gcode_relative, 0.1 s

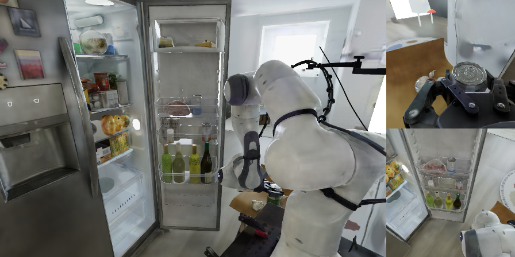R 211 -487 769, -55 -76 -34, -82 58 1, 67. Camera -34 433 1384, 64 -70 -32, -74 -68 0

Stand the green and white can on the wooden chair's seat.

G91 G1 X-0.1 Y0.2 Z-7.9 A0.0 B0.0 C0.0 S27.0
